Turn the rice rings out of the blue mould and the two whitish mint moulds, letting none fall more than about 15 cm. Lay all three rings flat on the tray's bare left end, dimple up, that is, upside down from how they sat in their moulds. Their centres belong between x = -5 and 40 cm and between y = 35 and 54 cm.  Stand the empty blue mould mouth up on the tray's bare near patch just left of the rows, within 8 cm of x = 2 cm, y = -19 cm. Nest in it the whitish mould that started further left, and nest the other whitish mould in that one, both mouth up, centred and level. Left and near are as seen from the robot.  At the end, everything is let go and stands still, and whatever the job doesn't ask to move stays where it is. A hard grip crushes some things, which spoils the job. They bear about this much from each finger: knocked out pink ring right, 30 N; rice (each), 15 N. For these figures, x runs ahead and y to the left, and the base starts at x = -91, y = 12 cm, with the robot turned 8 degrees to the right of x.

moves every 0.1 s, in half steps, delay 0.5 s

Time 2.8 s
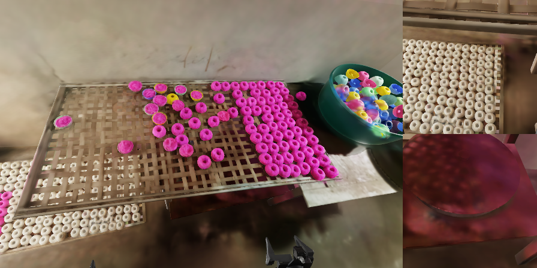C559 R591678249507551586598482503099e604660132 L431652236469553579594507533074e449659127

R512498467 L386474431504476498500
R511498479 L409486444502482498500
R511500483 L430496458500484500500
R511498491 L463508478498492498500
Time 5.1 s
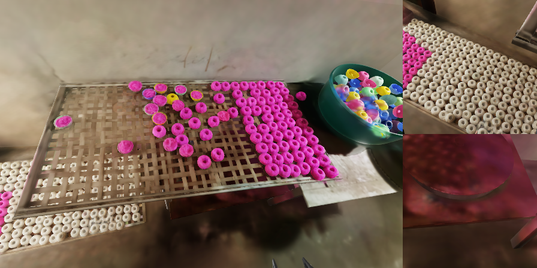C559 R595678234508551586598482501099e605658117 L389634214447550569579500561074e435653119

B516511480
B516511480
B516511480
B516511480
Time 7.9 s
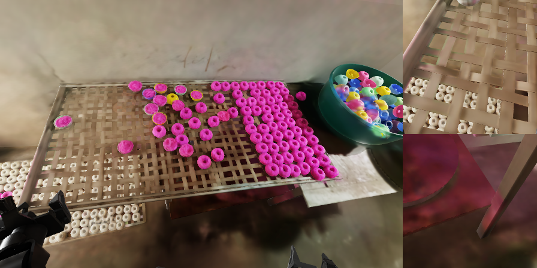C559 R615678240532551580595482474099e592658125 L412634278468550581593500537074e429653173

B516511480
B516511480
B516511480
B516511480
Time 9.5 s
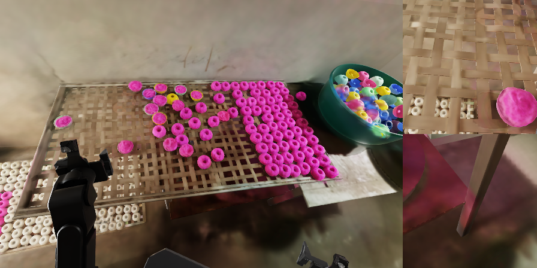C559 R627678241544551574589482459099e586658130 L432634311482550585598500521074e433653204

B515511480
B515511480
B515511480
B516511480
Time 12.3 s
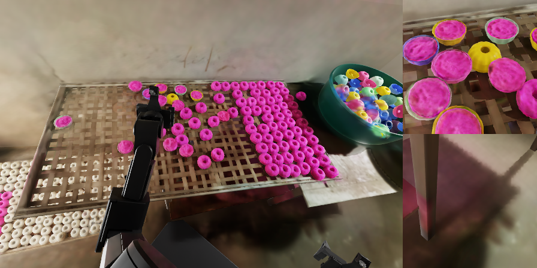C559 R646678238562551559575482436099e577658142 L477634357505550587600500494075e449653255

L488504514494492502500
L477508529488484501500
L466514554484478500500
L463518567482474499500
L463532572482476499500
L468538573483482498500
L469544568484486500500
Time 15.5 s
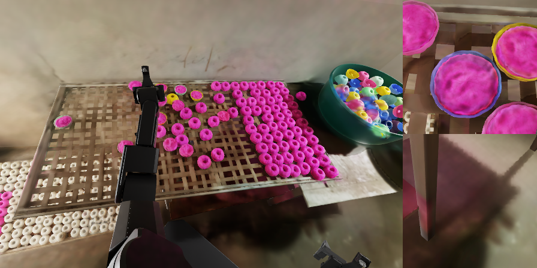C559 R646678238562551559575482436099e577658143 L461655392485569571598499521075e458642284

L495522517
L496520514
L497512505
L497506500
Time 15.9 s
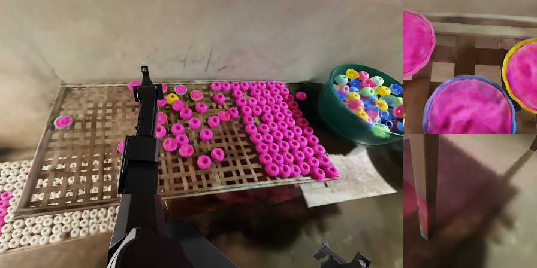C559 R646678238562551559575482436099e577658143 L459663401485570570598499521075e459637290

hold
hold
L497500502
L498502504
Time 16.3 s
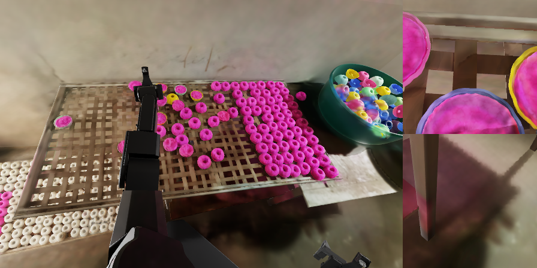C559 R646678238562551559575482436099e577658143 L458666404485570570598500521075e460635293

hold
L502498503
L501498502501500502495
L501498502500500500495
L500498500500500500492
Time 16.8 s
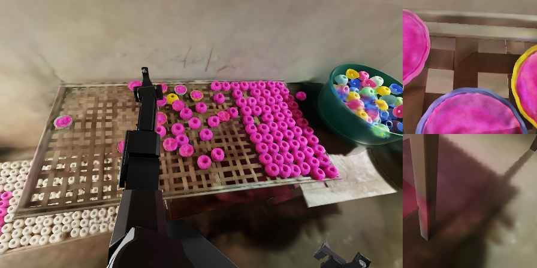C559 R646678238562551559575482436099e577658143 L457667405485571569598500521075e460635294

L500498500500500500492
L500496500500500500492
L500498500500500500492
L500496500500500500492
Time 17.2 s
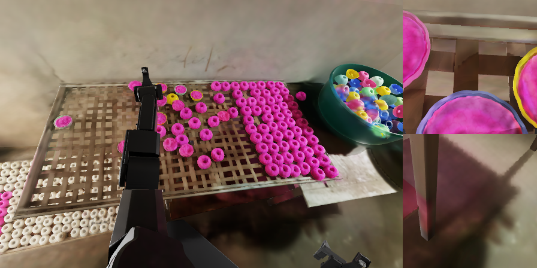C559 R646678238562551559575482436099e577658143 L458667405485570570598500521071e460634294

L500498500500500500493
L500498500500500500495
L500498500500500500506
hold
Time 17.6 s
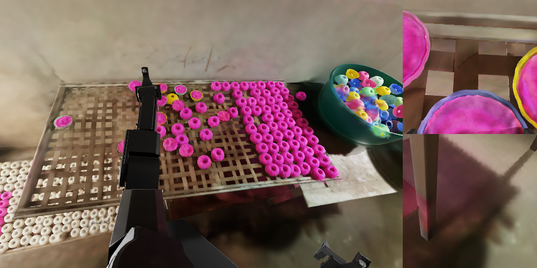C559 R646678238562551559575482436099e577658143 L458667405485570569598500521060e460634294

hold
hold
hold
L500498500501500502514
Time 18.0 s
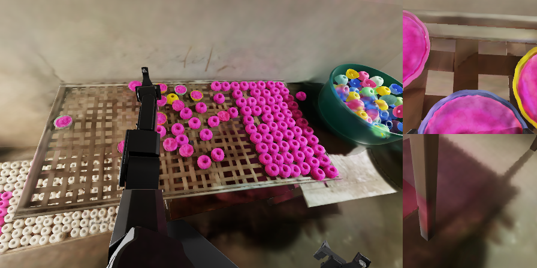C559 R646678238562551559575482436099e577658143 L458667405485570569598500521059e460634294

hold
L500498500500500500496
L500500500500500500495
L500500500500500500495
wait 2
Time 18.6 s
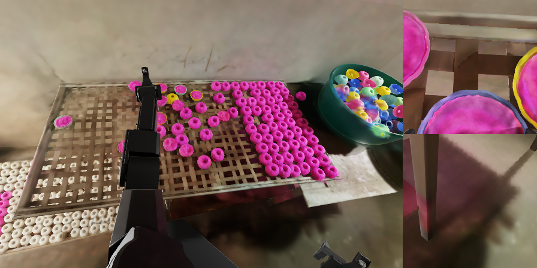C559 R646678238562551559575482436099e577658143 L458667405485571569598500521067e460634294

hold
hold
hold
hold
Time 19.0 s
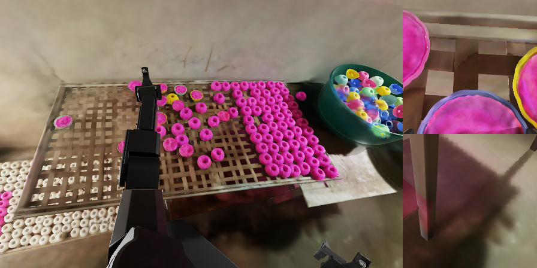C559 R646678238562551559575482436099e577658143 L458667405485571569598500521062e460634294

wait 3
L501498502500500500509
L503498500500500500509
L503498500500500500506
hold
L503500500500496500500
L503502500500492500500
L504504502500492500500
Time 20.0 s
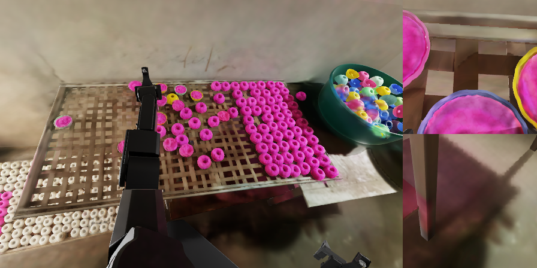C559 R646678238562551559575482436099e577658143 L458667405485571569598500521067e460634294

L509514498499490498500
L506520495497490500500
L508520494497492500500
L506518495497494500500
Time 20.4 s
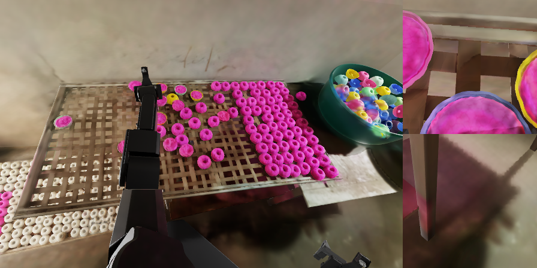C559 R646678238562551559575482436099e577658143 L457667405484570569597500523070e460634294

L505518493
L505516493
L505516493
L505516493
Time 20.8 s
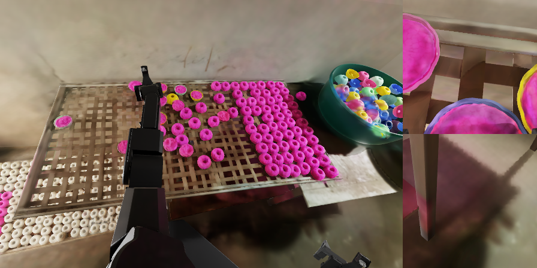C559 R646678238562551559575482436099e577658143 L457666406479569569596499530070e463634295

L505516493
L503512495
L500506497
hold
hold
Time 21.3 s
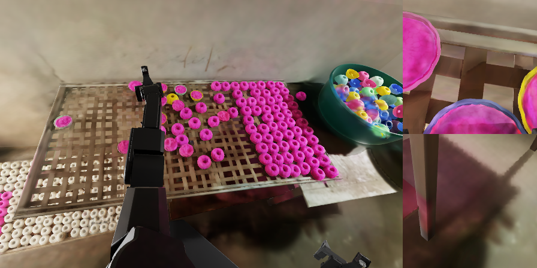C559 R646678238562551559575482436099e577658143 L457667406478569569595499531070e464634296

L499504498
L500506497
L500508497
L500508497
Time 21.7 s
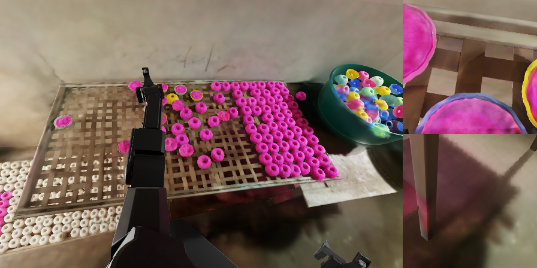C559 R646678238562551559575482436099e577658143 L458668405478570568595499531070e464634296

L502506499
L503506498
L503506498497500500495
L503504498497500500495
L502504499499500498494
hold
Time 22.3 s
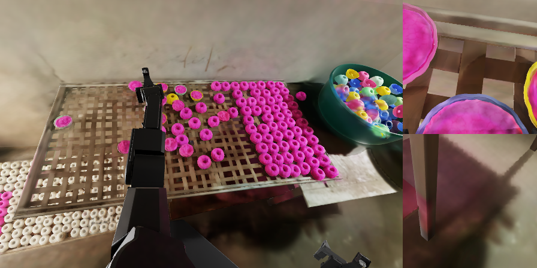C559 R646678238562551559575482436099e577658143 L458668406478569569595499531070e464634296

hold
hold
hold
hold
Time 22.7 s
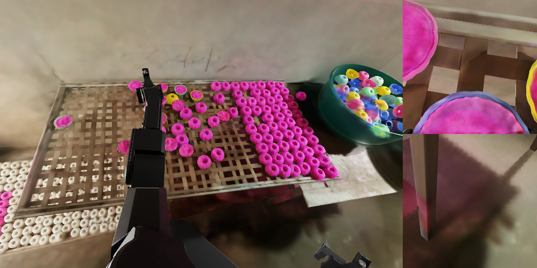C559 R646678238562551559575482436099e577658143 L457669405478570568595500532065e464634296

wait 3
L502502499500500500495
L502502499500500500495
L502500499500500500495
L502500499500500500507
hold
L507478487
L512456473
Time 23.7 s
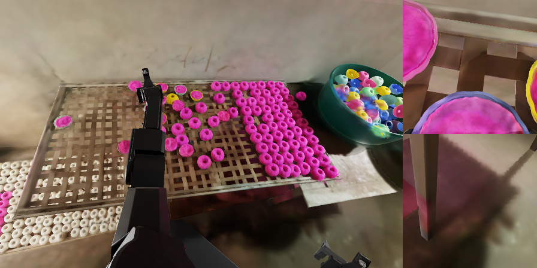C559 R646678238562551559575482436099e577658143 L457669405478570568595500532063e464634296

L505426471502506506500
L490396477504510512500
L453392496502522529500
L422402511498536542500
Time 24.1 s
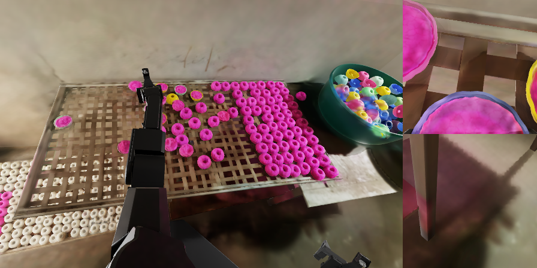C559 R646678238562551559575482436099e577658143 L458669405478571567595499532063e464635295

L394426507490540549500
L397442502486542550500
L406458498482544548500
L406470498479546547500
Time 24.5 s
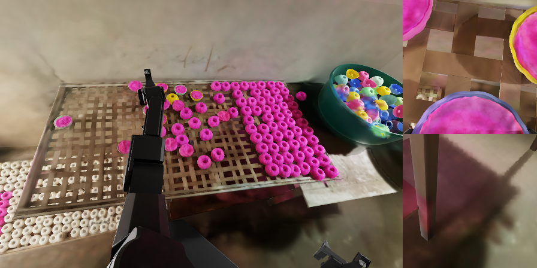C559 R646678238562551559575482436099e577658143 L461664397481576562597503526063e461637291

L401472497480548549500
L399474498478548550500
L401478497478550550500
L401480497477552551500
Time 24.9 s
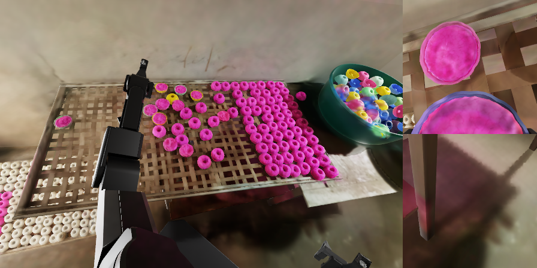C559 R646678238563551559575482436099e577658142 L447654398478576561594533493063e444627292

L402480496477552551500
L406474500477552549500
L408478499477554549500
L410480500476554547500
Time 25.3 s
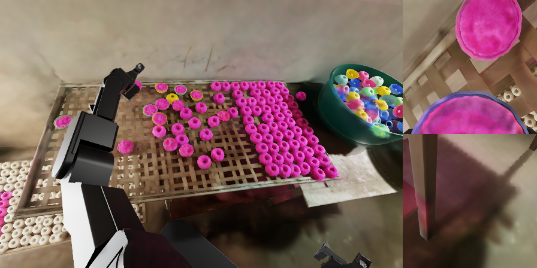C559 R646678238563551559575482436099e577658142 L433654397477579557570554453063e430610293

L413486493474554548500
L417486495475554545500
L418490493474556548500
L421492494476556547500
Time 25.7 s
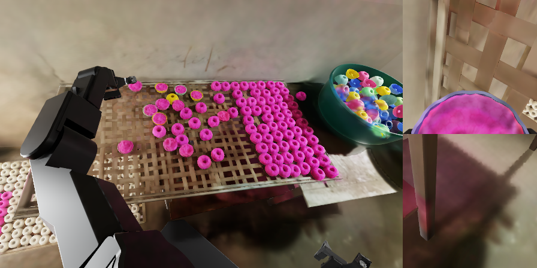C559 R646678238563551559575482436099e577658142 L417655396474580554522560423063e426594298

L429500490480554549500
L432504488484548548500
L440510489490544549500
L440512486493536549500
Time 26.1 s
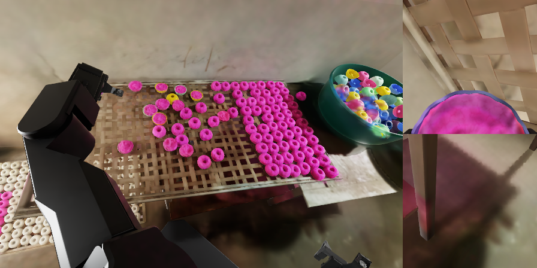C559 R646678238563551559575482436099e577658142 L404656395471581551469543415063e430586303

L460502488508522542500
L477490493524508534500
L505488496524508524500
L519482505526508517500
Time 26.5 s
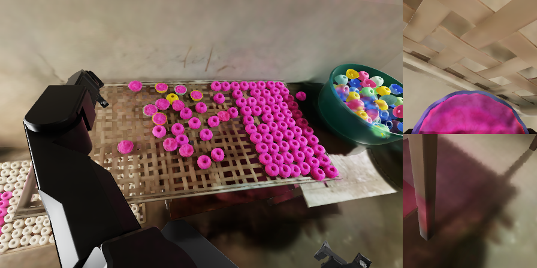C559 R646678238563551559575482436099e577658142 L395659396467577555428517432063e432586304

L517480505524506514500
L510480503518506514500
L508484504509504505500
L510490503
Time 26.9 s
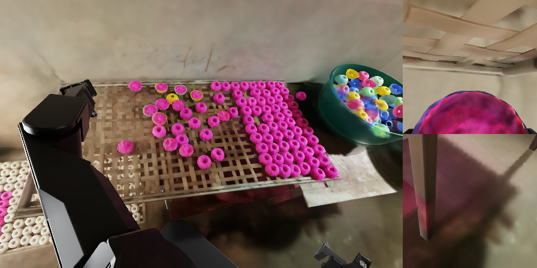C559 R646678238563551559575482436099e577658142 L385660394452558566419499441063e430588303

L510490503
L510492503
L508490504
L507490502
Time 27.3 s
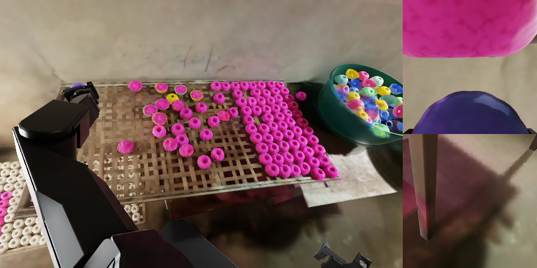C559 R646678238563551559575482436099e577658143 L386657394447541574418499442063e428589301

L504488502
L498490501
L498494501
hold
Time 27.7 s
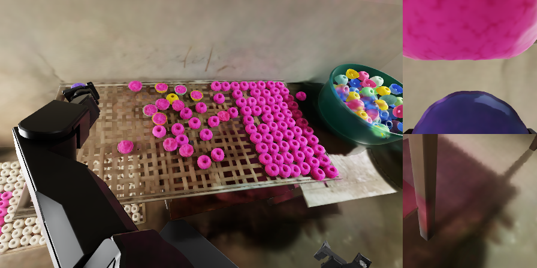C559 R646678238563551559575482436099e577658143 L387658394447541575418499442063e428589301

hold
L512478499497500490500
L522458495491498479500
L549434492498496466500
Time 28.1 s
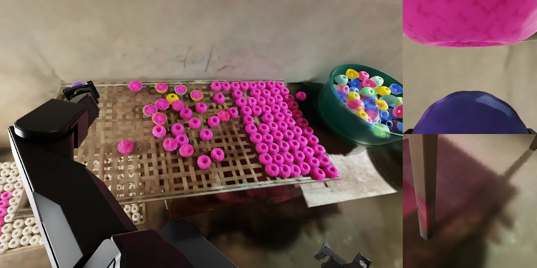C559 R646678238563551559575482436099e577658143 L387656394448541575418500443063e427588300

L573434486507490454500
L608458481510492451500
L621478479515490448500
L623488474516490449500
L613488472516488452500
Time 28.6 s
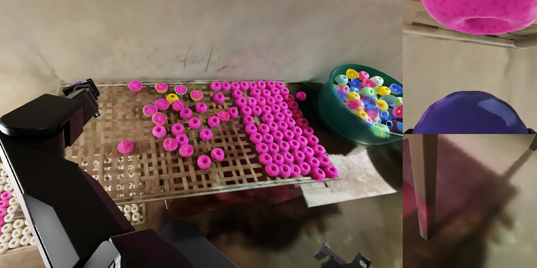C559 R646678238563551559575482436099e577658143 L390652393451550572420508440063e425582299

L607482474514486453500
L607486471514484453500
L612492470513484452500
L614496466510484451500
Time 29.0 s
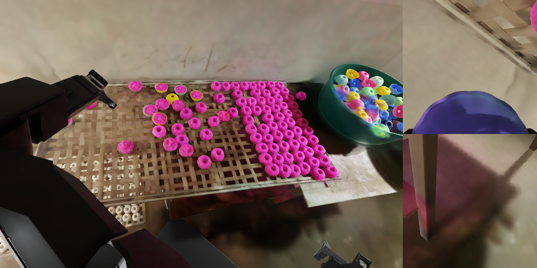C559 R646678238563551559575482436099e577658143 L408645389463559572439542433063e419568294

L612498465508484453500
L614500464507486454500
L615502462506486452500
L624504463504486451500
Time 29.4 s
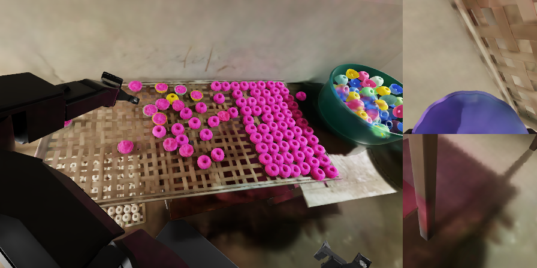C559 R646678238563551559575482436099e577658143 L428641384474561574470568433063e419562293

L632510457500488452500
L635510455500488452500
L629502454501488453500
L627502451498488453500
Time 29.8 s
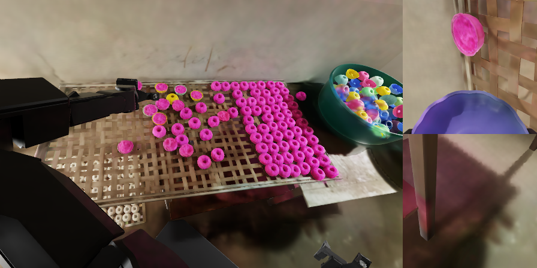C559 R646678238563551559575482436099e577658143 L448640378484563576506578437063e419562293

L623504449497490454500
L621504450498490456500
L618506450495488458500
L618504450495490458500
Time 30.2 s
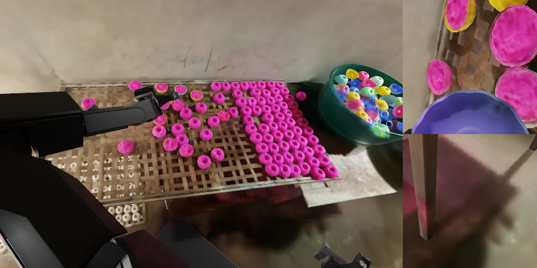C559 R646678238563551559575482436099e577658143 L470641371494564576538572442063e419571294

L619500454496492460500
L612502455496490462500
L613502459494490464500
L613506459493494465500
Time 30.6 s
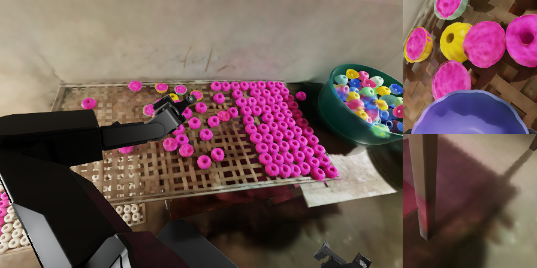C559 R646678238563551559575482436099e577658143 L488642363503566575561559447063e422583296

L611506466494494469500
L606510467490494472500
L608516476490498475500
L603524485492498481500
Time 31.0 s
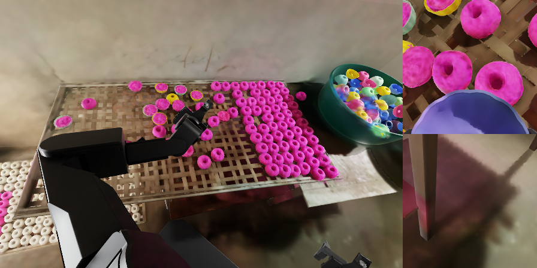C559 R646678238563551559575482436099e577658143 L510645352513567573581536453063e432605298

L598530499492498486500
L601532505491500489500
L581540512491502495500
L567554511490504500500
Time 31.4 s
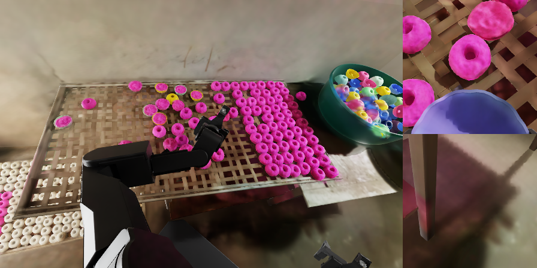C559 R646678238563551559575482436099e577658143 L531646345525567570588514455063e447621298

L540560512492500503500
L532560508492500503500
L522556505
L512558506
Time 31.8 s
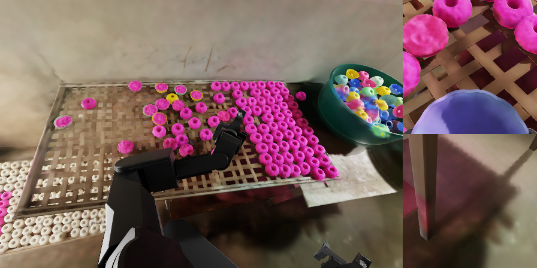C559 R646678238563551559575482436099e577658143 L550650344533567566589501454063e462631298

L505540503
L499528498495498504500
L500512500
L502510499
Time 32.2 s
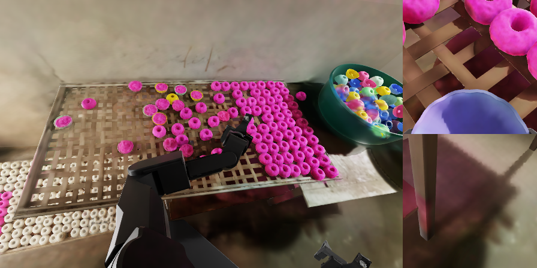C559 R646678238563551559575482436099e577658142 L558659346535569563588499452063e470635296

L502510499
L502508499
L502504499
hold
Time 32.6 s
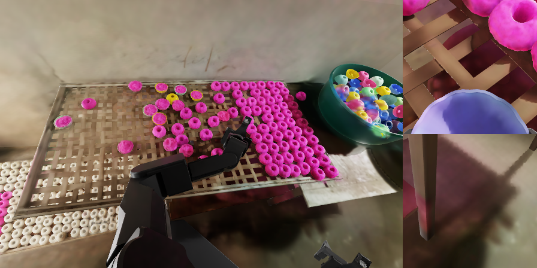C559 R646678238563551559575482436099e577658142 L559664346534570563588500452063e472637295

hold
L502506499
L502510499
L499514498
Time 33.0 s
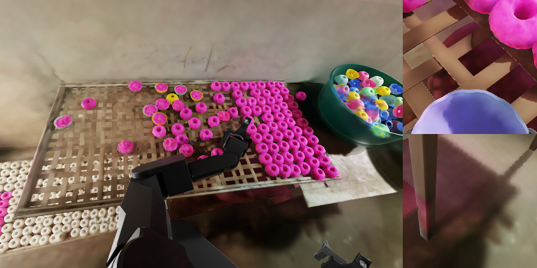C559 R646678238563551559575482436099e577658142 L559665346534570563588500453063e472637295

L497516500
L497514500
L498514501
L498510501
L498508501
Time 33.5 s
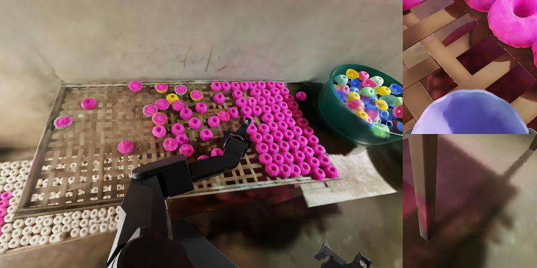C559 R646678238563551559575482436099e577658142 L559666346534570563588500453063e472638295

L497506500
L498508501
L497508500
L497508500
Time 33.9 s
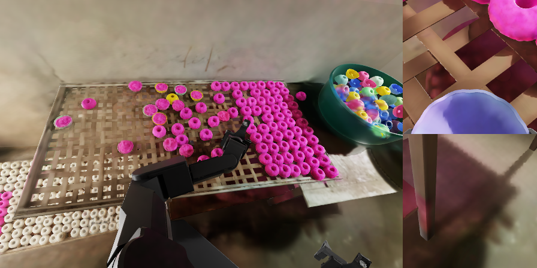C559 R646678238563551559575482436099e577658142 L559669346534570563588500453063e472639294

L497508500
L497510500
L497514500
L500500500500500500500
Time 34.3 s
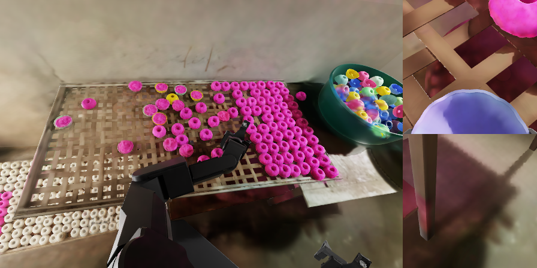C559 R646678238563551559575482436099e577658142 L559670346534570563588500452063e472639293

L500500500
hold
hold
L500500500500500500518
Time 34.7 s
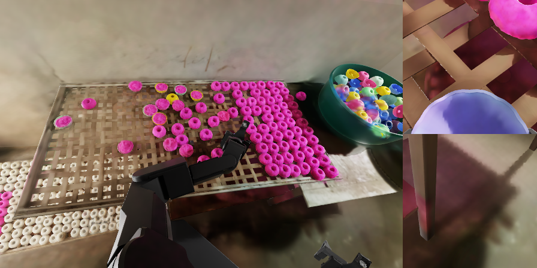C559 R646678238563551559575482436099e577658142 L560670347534569563588500453063e473639293

L500500500500500500518
L500500500500500500512
hold
hold
hold
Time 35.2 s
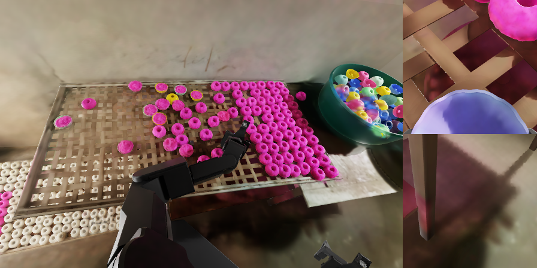C559 R646678238563551559575482436099e577658142 L560670347534569563588500453065e473639293

hold
L496470495498500501505
L494442489498500501505
L472402487506500498500
L446382487509498495500
L408396496512492496500
L388418500511484494500
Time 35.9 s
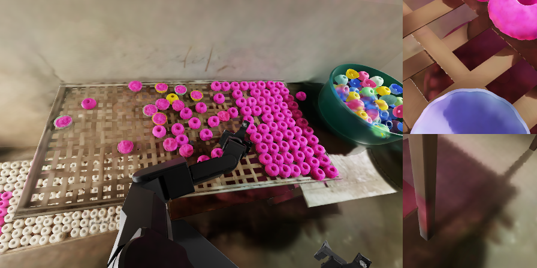C559 R646678238563551559575482436099e577658142 L559671346534571562588499453080e472639293

L369448499509478498500
L372454499509478498500
L372456502509476498500
L370458504509476498500
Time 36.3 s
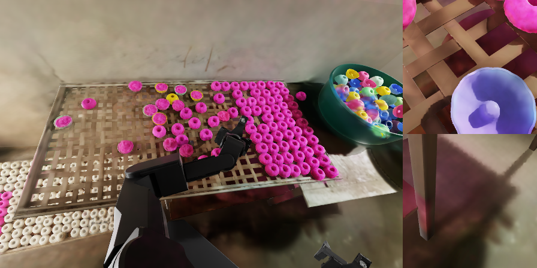C559 R646678238563551559575482436099e577658142 L551658343530573562590500456083e466636295

L370464504509476498500
L372468502507474499500
L370472501506474501500
L373472501506476498500
